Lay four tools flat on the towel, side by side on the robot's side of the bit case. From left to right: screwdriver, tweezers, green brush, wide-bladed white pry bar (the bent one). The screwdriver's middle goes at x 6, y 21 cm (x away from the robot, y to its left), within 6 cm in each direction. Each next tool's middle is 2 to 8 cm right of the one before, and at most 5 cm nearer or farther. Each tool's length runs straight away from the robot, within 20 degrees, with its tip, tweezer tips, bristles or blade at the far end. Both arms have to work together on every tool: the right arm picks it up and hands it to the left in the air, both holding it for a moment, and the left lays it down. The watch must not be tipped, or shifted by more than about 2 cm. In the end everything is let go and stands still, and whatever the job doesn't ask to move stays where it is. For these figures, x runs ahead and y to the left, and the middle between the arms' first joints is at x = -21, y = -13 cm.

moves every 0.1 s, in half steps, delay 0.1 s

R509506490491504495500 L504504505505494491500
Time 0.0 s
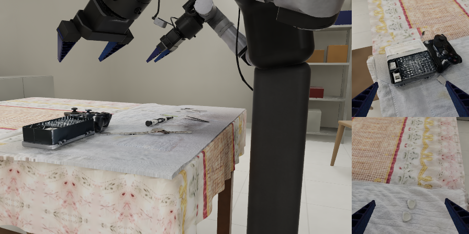C510 R479497552422560518521499598104e580490523 L452496418435559548558499581103e554468359

R519512482483510489500 L508508510509490484500
R532518466467520481487e476496516 L513516523514482471491
R543526451456528474487e469494519 L520522529521472460491
R540528443456532474484 L520520535522470457488
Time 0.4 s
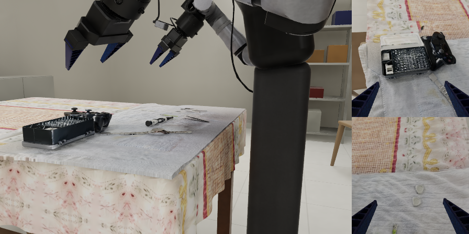C510 R485502547432572513533514593095e577489525 L455499421440566546546482587098e550471361

R534532437456538474490 L522522534522468457492
R526534436456542474486e508462636 L519524533519464456489
R533546436457546467490e505452638 L521526532517464455493
R532552427456554466488e484458592 L520522535516464457490
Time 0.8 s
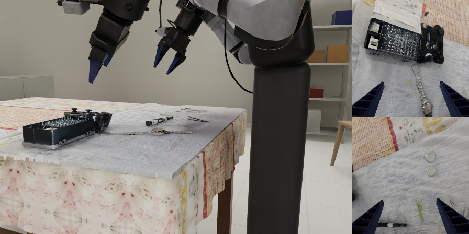C510 R491507535447585504559534573077e574486535 L460505427453577542511458590084e540476366

R527552425459558467492e475472551 L521524532514460458493
R518550424462560470488e468486517 L522524534512460459489
R509544430468554474491 L522524534509458458492e454500514
R502542433473552476489 L522524534507458458489e453492506
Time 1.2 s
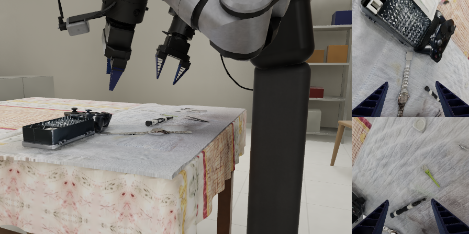C510 R495517520467594496590533530062e569481544 L464510434467586538469452582071e531480374

R499542432475556475493e471506470 L524526529505458459493
R496542431478558476490e473508463 L525526531504456460489
R493542428480558478493 L522526534502456461492e463502525
R491540428482556477490 L522524534500454461489e462496517
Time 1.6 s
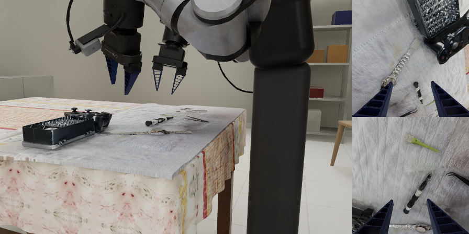C510 R495525506480598490597518483050e564483536 L470515440482593533430465562058e523481379

R492540430484556476493 L522526530498454462492
R495532448489542483494e480500478 L523524532496456463490
R497522465494526490500e485494506 L523524532494456464493e463490515
R498510490500512496500 L518518523494468474494
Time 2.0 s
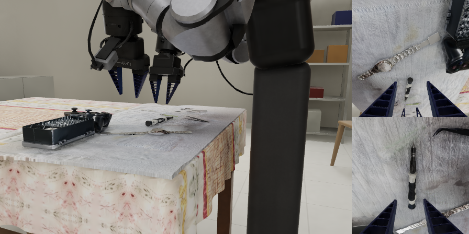C510 R493532493490598485586501449040e560485527 L474520446499596528406489533045e517481384

R500502494 L510514513494478485500
R499500498e494494517 L505506507497490493500e487492499
Re494492517 Le490490491
hold
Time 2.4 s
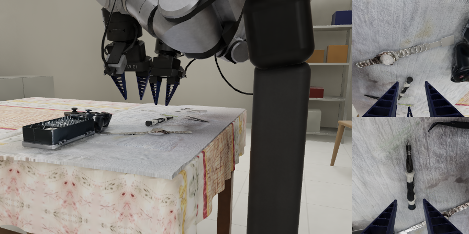C510 R493533492491599486584500446040e559484528 L476523449505597526402500520041e513480385

hold
hold
hold
hold
hold
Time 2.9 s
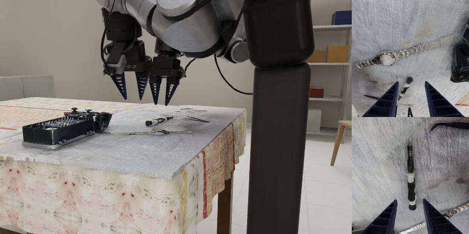C510 R493533492490599486584500446040e559484529 L476522449505597525402500520041e513479385

hold
hold
R499510498
R499520498
R502538499e502494523 Le484480476
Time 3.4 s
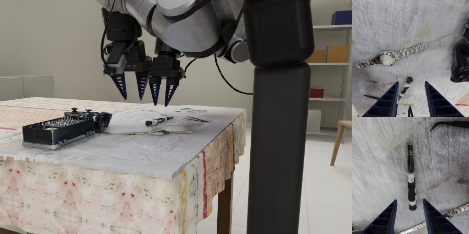C510 R493534492490598486584501446040e559484530 L476522449505597525402500520041e512479384

R504552499499498498500e505492528 Le479472469
R504550500
R503544497
R504530499e498494518 Le480470471
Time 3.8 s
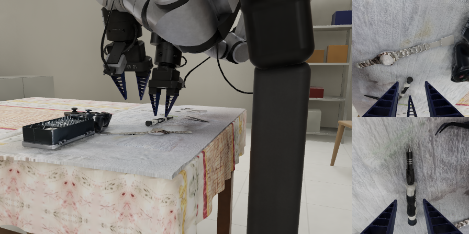C510 R493543492491598485585500447040e559483533 L476523449505597525402500520041e510476381

R504514499e492488524 Le475462463
R499504503503498501461
R500502500500498500461
R500500500500500500476 L507500512e476470482
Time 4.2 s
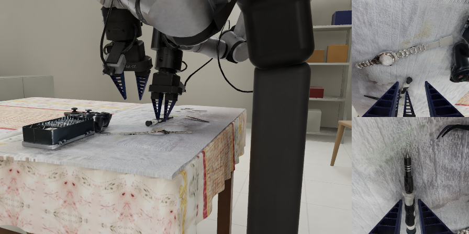C510 R493547491491599485585500447020e559482536 L476522449505597525402499520041e508473378

R498500501500500500487e492490518 L511500523e470466484
R498488501500500500487e489486521 L516502537
R499478503503500501487 L521502548
R495458487500490500490 L523502553
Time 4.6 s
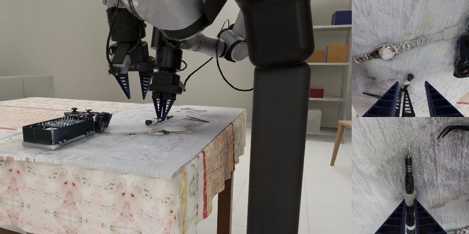C510 R493545492491599486585500447014e557480538 L479523455505597525402500520041e504470379

R489446477500480500490 L523502553e467488526
R472442455499466503490 L525502553e465482525
R466446440498452501490e414448495 L522502550
R472462451500462500490e425446499 L516502537
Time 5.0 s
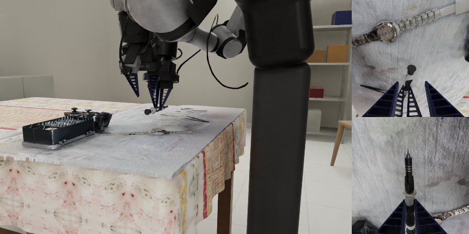C510 R490535485495598483594499465014e549477537 L483523467505597526402500520041e500471386

R476476473503474501490 L511504522
R493490488500488500490 L505504507e482484498
R498496494 L502504499e484482491
L500504494
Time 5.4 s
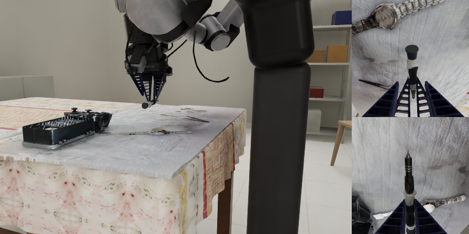C510 R487531479497599483598500480014e539470536 L485523472505597526402499520041e498471390

L502504495
L500502496
L500502496
hold
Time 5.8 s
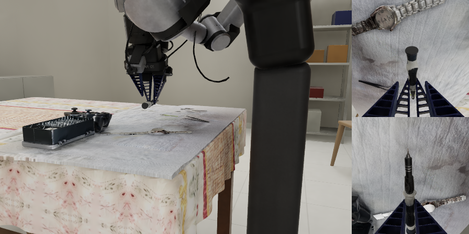C510 R487531479497598483598500480014e540470536 L485523471505597525402500520041e497470390

hold
hold
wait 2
L501508502
L501514504
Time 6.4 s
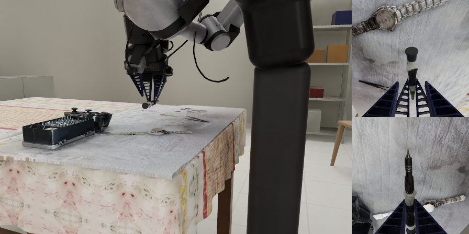C510 R487531479497598483598500480014e540470536 L485523471505597526402500520041e497470389

L500526506
L503536507
L504532505e501500502
L503524503e497498499
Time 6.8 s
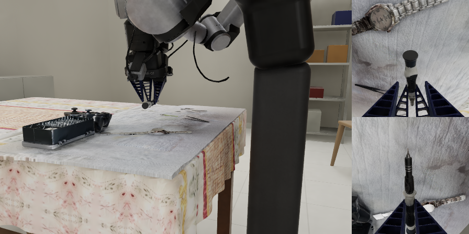C510 R487531479497598483598500480014e540470536 L485528473505596526402500520041e498471390

L497510499498500501460
L497504499500500500460
L498500501500500500474
L500502500500500500486
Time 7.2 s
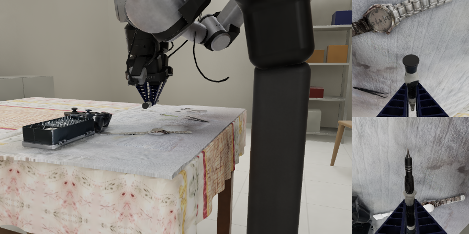C510 R487531479497598483598500480014e540470536 L485530473505597526402500520015e498470390

L499502498500498500486
L499500498500498500486
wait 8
R500500500500500500525
R500500500500500500525
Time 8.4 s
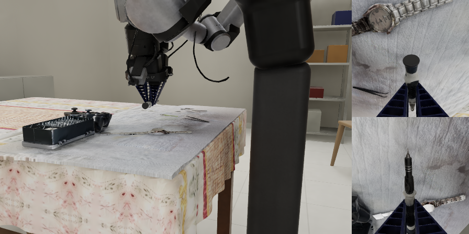C510 R487531479497598483598500480016e540470536 L485530473505597526402500519015e498471390

R502500499500500500520
hold
hold
hold
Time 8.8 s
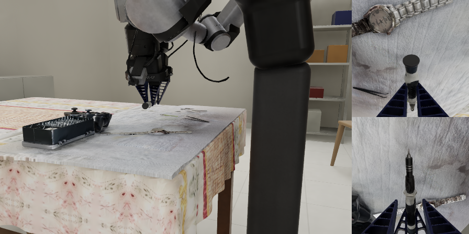C510 R487531479496598483598500480038e539470536 L485530473505597525402500519015e498471390

hold
R503492503
R504480505502498499500
R515478518502482499500e491474532 L498502484497490499490
R529482525503468501500e497470546 L495504465497480499490
R545502538505454502496 L490510431495462498490
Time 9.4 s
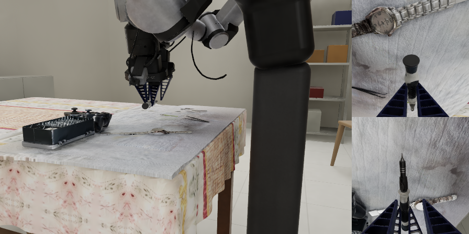C510 R490527481499599483599499489038e539467540 L485530471504597525401500514015e499470387

R560516537503444501500 L487512406493446498490
R565524541502442499495 L489514395494442500490
R567524538502440499500 L491512394496440500490
R565522539499442498495e519480544 L488512393496440500490
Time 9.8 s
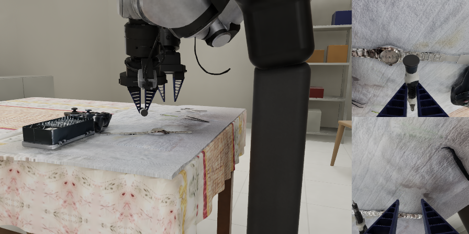C510 R502530490504599486595500530034e543465548 L482533452495598521403501475015e508470374

R565522541499442498500e519478542 L486512394498440501490
R562522542499442498495 L488512393501438502490e590494445
R563522535497442497500 L489514390499438503490e597496456
R548518529497458499500 L490514392501438504490
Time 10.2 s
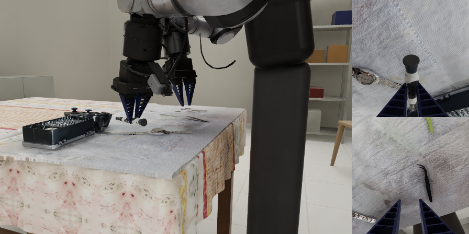C510 R515535498511599489573500568028e547462556 L478535429486598515425499434015e524467361

R533512519499474498500 L487512391504438505490
R516504509499488498500 L489520401504448505490
R507502502 L490528414503458503490
L496538439503476501490e552508506
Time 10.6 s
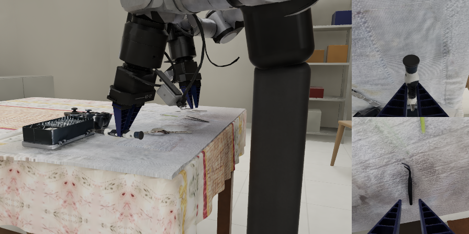C510 R521537502514599490561500580027e549461559 L475539409477597511457500410015e540464355

Re494488507 L498542462500490500490e535514512
Re494486507 L502530482
L502516493
L502508499500500500522
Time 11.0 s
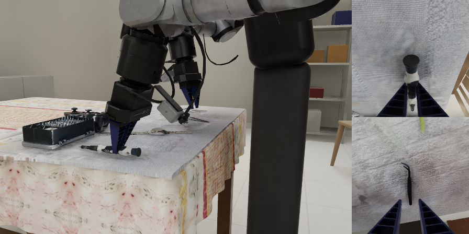C510 R521537502514599490560500580027e549459559 L474545402476597509464500407015e546466356

L503504501500500500522
L503502501500500500517
L504502500
L504502500
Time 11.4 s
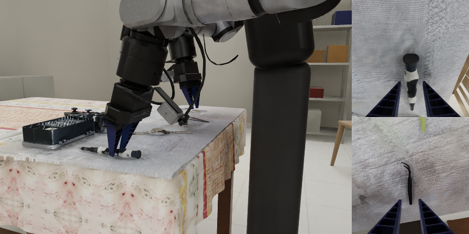C510 R521537501514598490560500580027e549459559 L474545402475597509464500407035e547466356

hold
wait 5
R500506500 L500488500
R500514500 L500476500
R500532500500498500500 L500460511500504500500
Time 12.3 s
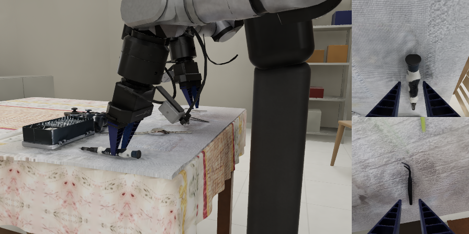C510 R521538501514599490560500580027e549459559 L475544402476597509464500407035e547466356

R501544497 L502450523500508500500
R504540499 L506454549500514500500
R504532500 L509464567500518500500
R502520499 L514472578500522500500e465532526
